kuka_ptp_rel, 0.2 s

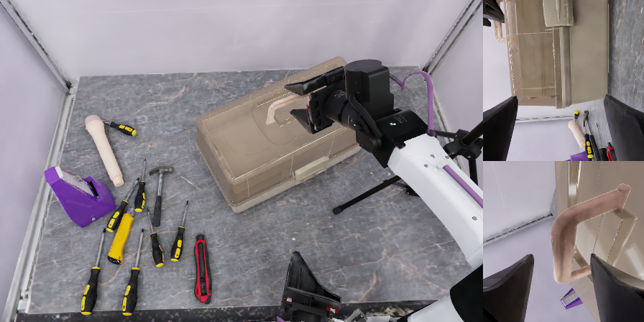R joints 19 98 87 -22 -5 87, 466 -85 263, 76 37 -54, -49 -23 -84, 56. L joints -94 115 51 45 -76 68, 146 -72 125, 95 -29 -9, -10 -2 -99, 82. Camera 28 37 842, 45 0 -89, -3 -100 -1

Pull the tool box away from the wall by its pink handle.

R: PTP_REL {A1 0.08, A2 0.99, A3 0.30, A4 0.68, A5 0.07, A6 0.02}
R: GRIP(55.8)
L: GRIP(82.7)
